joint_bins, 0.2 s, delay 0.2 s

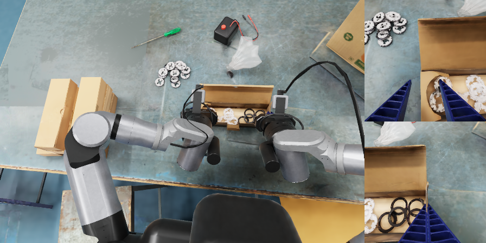R joints 65 -152 -66 -131 -40 59 20, 462 -171 47, 73 2 -69, 3 -100 0, 3. L joints 78 169 86 -121 45 78 -19, 465 76 42, 72 2 -70, 2 -100 -1, 52. Camera 135 29 870, 31 13 -94, 10 -99 -10

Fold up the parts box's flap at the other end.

128 128 128 128 128 128 128 0 123 121 132 126 136 127 135 129
